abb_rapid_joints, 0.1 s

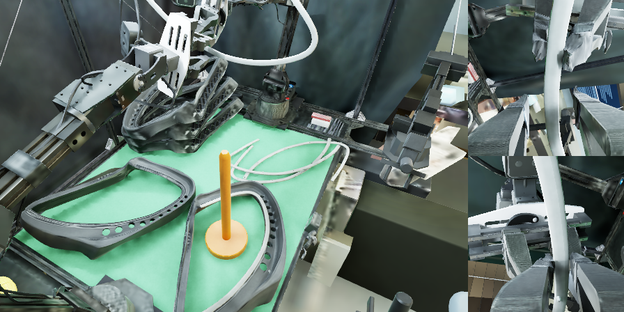R joints -9 -17 3 17 22 54, 30 10 484, 3 99 -14, 33 -14 -93, 11. L joints -1 -22 11 6 20 -82, -8 17 471, 1 -99 -16, -24 -16 96, 32. Camera -335 523 723, 34 -65 -68, -89 -47 1
T_ROB_R: MoveAbsJ [-9.1,-17.4,2.9,17.2,21.9,54.5], vmax, fine, tool0;
T_ROB_R: g_MoveTo 10.9;
T_ROB_L: MoveAbsJ [-0.8,-22.3,10.6,6.4,20.5,-82.4], vmax, fine, tool0;
T_ROB_L: g_MoveTo 32.3;

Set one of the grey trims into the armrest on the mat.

T_ROB_R: g_MoveTo 0.0;
T_ROB_L: MoveAbsJ [-0.6,-22.4,10.7,6.6,20.0,-82.5], vmax, fine, tool0;
T_ROB_L: g_MoveTo 27.5;
